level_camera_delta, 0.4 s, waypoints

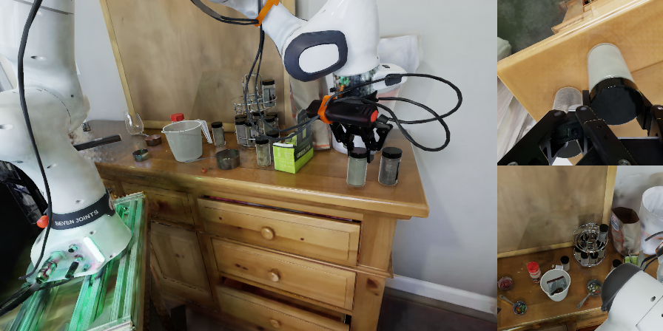R 245 286 572, 19 97 15, -66 1 75, 43. Camera 373, -5 44 89, 99 11 0

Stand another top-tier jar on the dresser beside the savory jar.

R507504502503498499460
